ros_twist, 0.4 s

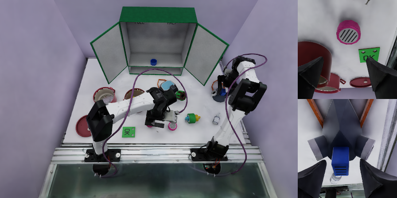R 377 -462 67, 0 1 -100, -19 -98 -1, 61. L 188 31 107, 1 -2 -100, -98 19 -2, 80. Camera -107 37 850, 49 0 -87, -1 -100 0

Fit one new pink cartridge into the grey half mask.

right_twist: {linear: {x: 0.000, y: 0.000, z: 0.000}, angular: {x: 0.00, y: -0.01, z: 0.00}}
right_gripper: {position: 0.060}
left_twist: {linear: {x: -0.004, y: -0.003, z: -0.024}, angular: {x: 0.03, y: 0.00, z: 0.02}}
left_gripper: {position: 0.082}
